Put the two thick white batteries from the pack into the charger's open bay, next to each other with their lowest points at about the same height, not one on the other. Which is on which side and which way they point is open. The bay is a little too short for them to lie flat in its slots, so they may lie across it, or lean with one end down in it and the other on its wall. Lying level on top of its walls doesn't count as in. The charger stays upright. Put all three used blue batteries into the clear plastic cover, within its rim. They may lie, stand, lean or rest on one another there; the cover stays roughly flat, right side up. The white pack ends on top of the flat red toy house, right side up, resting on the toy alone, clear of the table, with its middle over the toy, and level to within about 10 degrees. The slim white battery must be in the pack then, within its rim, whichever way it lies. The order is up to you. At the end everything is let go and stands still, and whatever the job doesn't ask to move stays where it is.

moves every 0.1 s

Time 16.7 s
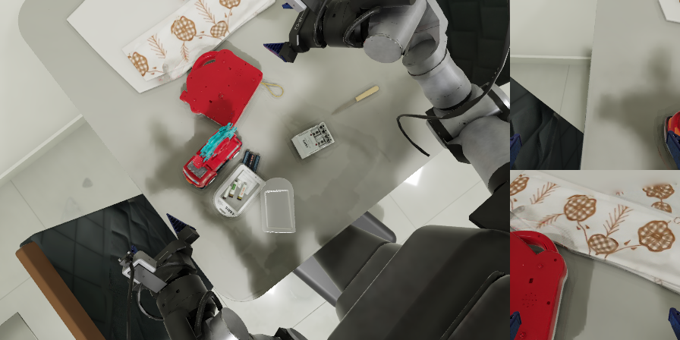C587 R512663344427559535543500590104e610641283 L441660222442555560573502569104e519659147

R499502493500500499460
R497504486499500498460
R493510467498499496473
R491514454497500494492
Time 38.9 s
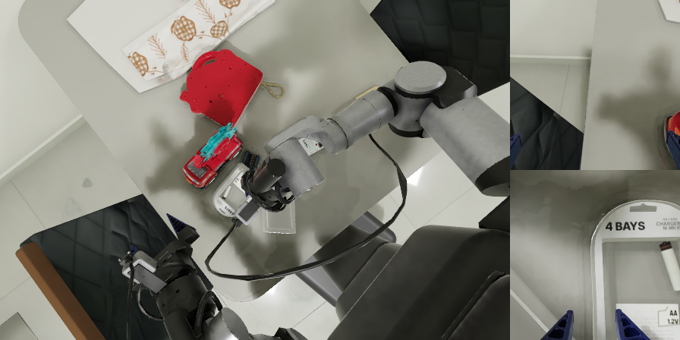C587 R498699236469588464424500565031e576630288 L441660222442555560573502569104e519659147

R496506498
hold
hold
hold
R498505498
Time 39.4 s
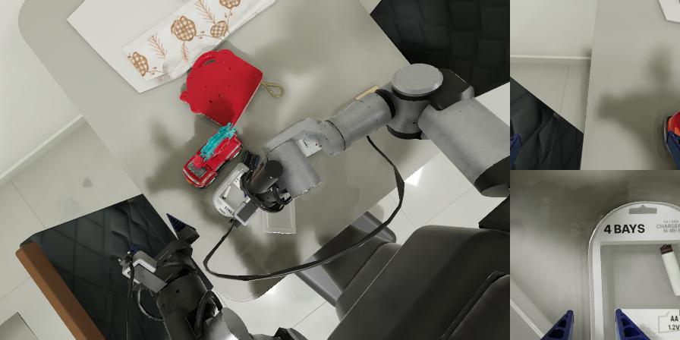C587 R497701236469588464424500565031e575631287 L441660222442555560573502569104e519659147

R496511496
R495515494
R496517494
R497513495
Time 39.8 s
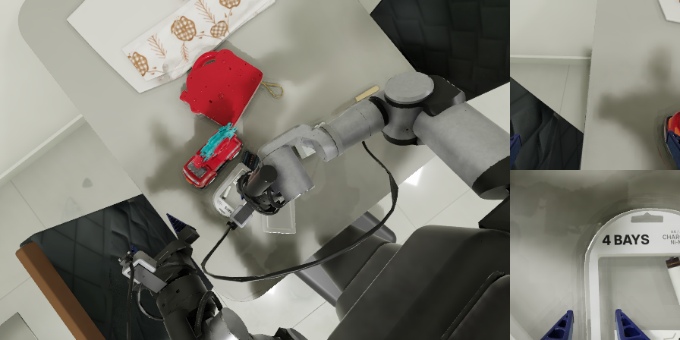C587 R495705234469588464424499565031e574633284 L441660222442555560573502569104e519659147

R499509497
R500504499500500500469
R501502499500500499469
R500501499500500499484
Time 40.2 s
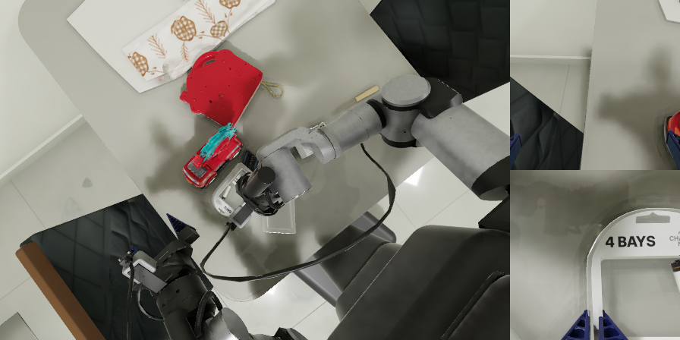C587 R494707233469588464424500565008e573634283 L441660222442555560573502569104e519659147

R501501500500500500493
R502501500500500500493
R502501500500500500493
hold
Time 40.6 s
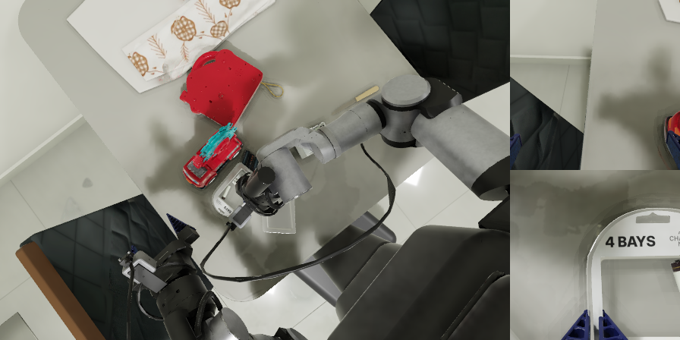C587 R494707234469588464424500565008e573634283 L441660222442555560573502569104e519659147

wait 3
R501493501
R501486501
R502466505
R502450508500501501493
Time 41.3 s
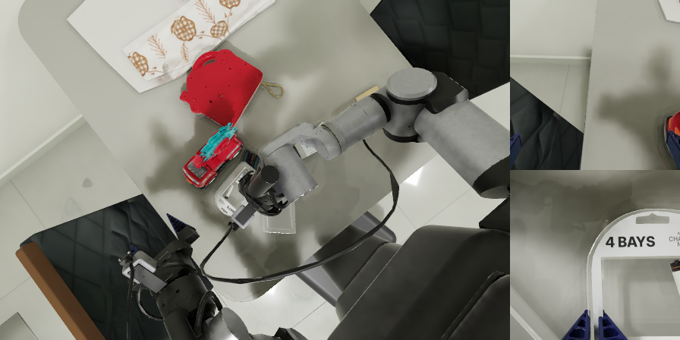C587 R497699235471589464424501565008e575630287 L441660222442555560573502569104e519659147

R510445520501503502494
R521447529501505502494
R526450537501506501494
R526452538501506501494
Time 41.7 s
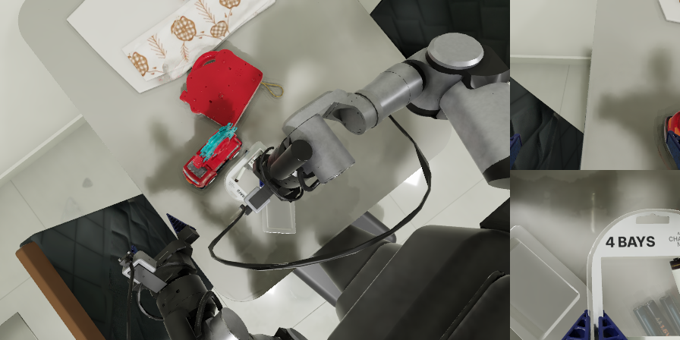C587 R507679248468589468430501571008e584620297 L441660222442555560573502569104e519659147

R519458546502509502494
R513462552502510502494e532479513
R502472559502512501494e523484508
R493479563502514501494
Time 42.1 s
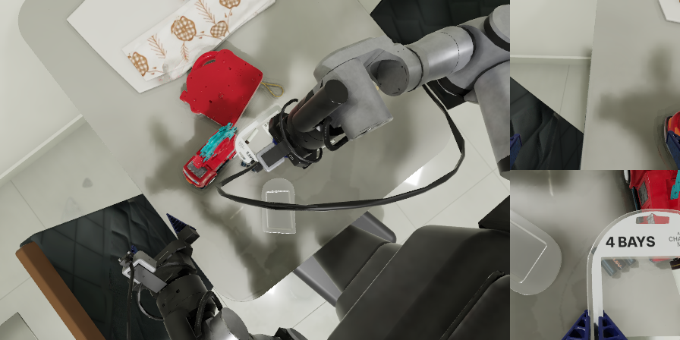C587 R512666270463590475442499581008e595612302 L441660222442555560573502569104e519659147

R483491564502515500494
R474497564502515500494
R464510554502513501494
R458520547502512501494
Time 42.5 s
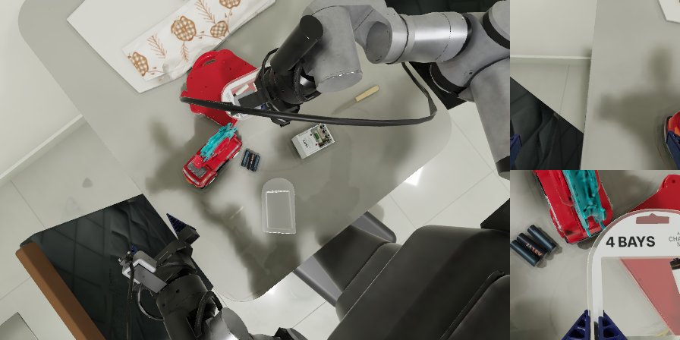C587 R501669294460590486459496591008e590610302 L441660222442555560573502569104e519659147

R454530533501510500494
R451533527501508500494
R458530518500506500494
R466524517501506500494
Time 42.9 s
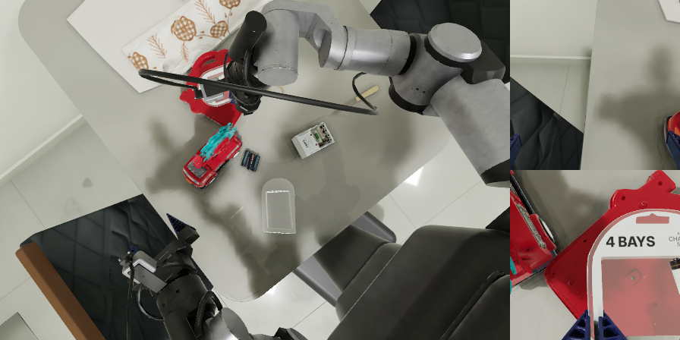C587 R483682303459591491468495595008e574614296 L441660222442555560573502569104e519659147

R477515512501504500494
R485508506
R491502504
R495499501
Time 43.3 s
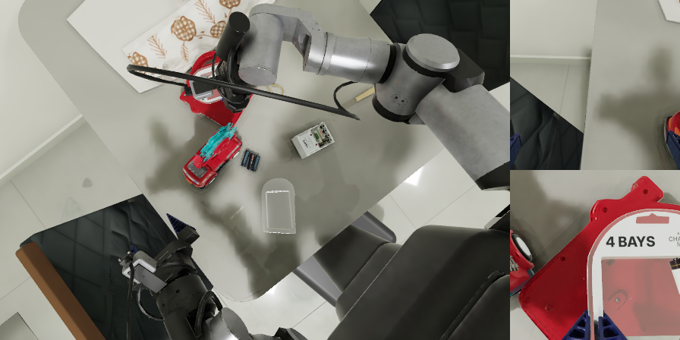C587 R479686306459591492471495596008e567615292 L441660222442555560573502569104e519659147

R497497501
R497497501
R497497500
R497497500
R497497500
R498498500
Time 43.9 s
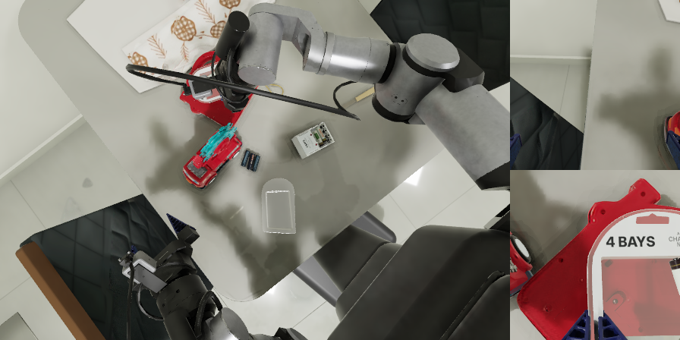C587 R478686306459591493471495596008e566615292 L441660222442555560573502569104e519659147

hold
hold
hold
R500508500
R500515500
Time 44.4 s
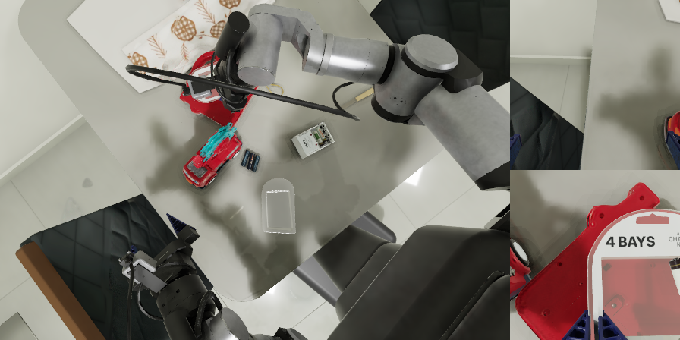C587 R477686306458591493471494595007e566615292 L441660222442555560573502569104e519659147

R502522500
R502525500
R502519500
R503513500
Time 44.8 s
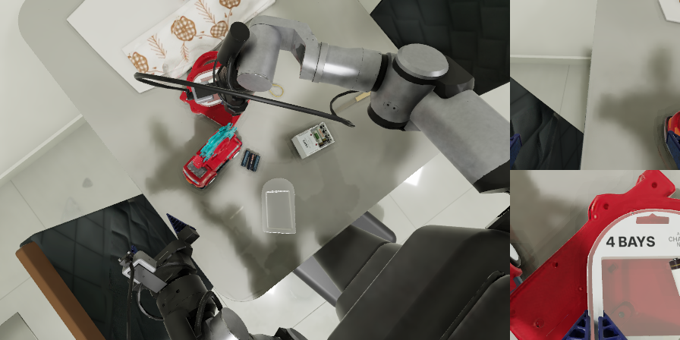C587 R477694306458591493471494595007e565618290 L441660222442555560573502569104e519659147

R502506501500501500516
R502504500500501500516
R502502499500500499513
hold
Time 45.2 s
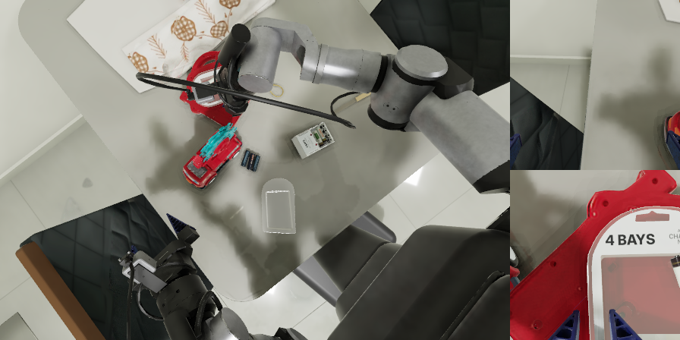C587 R478695306458591493471494596023e565618290 L441660222442555560573502569104e519659147

hold
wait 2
R502494500
R503486501
R508474501500502501500
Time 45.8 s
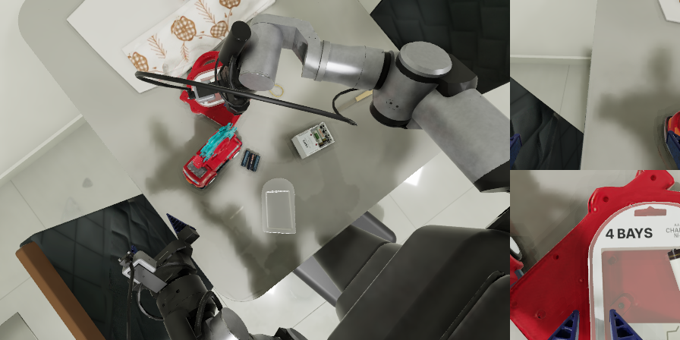C587 R479692306459591493472495596023e568618292 L441660222442555560573502569104e519659147

R513465498500503501500
R531476489500507501500
R545489480499511502500
R553502468498513502500
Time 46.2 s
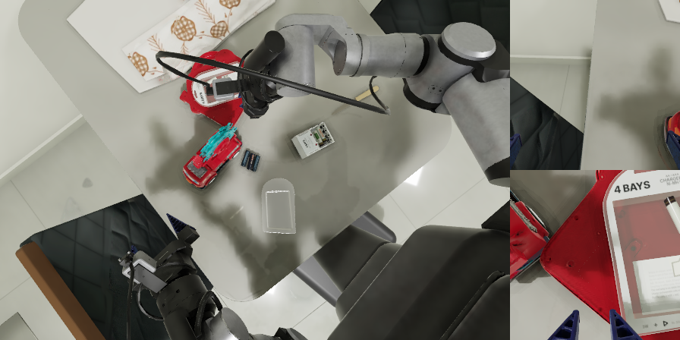C587 R493684301457590499487496599023e584618298 L441660222442555560573502569104e519659147

R551504460498516502500
R537513448498516502539
R522519441499515502539e514533483
R512524435498514502525e498541474
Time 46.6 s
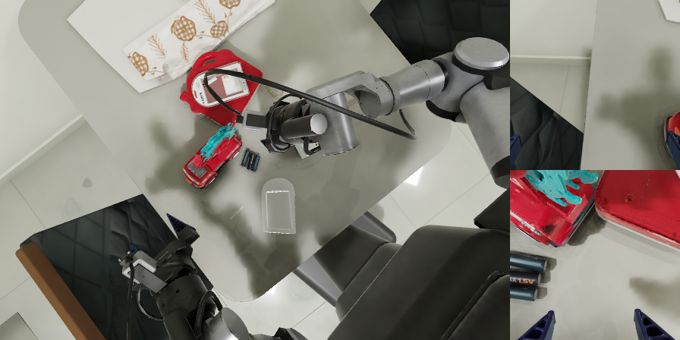C587 R507690282455589509514497599059e596627295 L441660222442555560573502569104e519659147

R507525436497514502506
R500527450498509501500
R494528464499505500500
R494523483499503500500
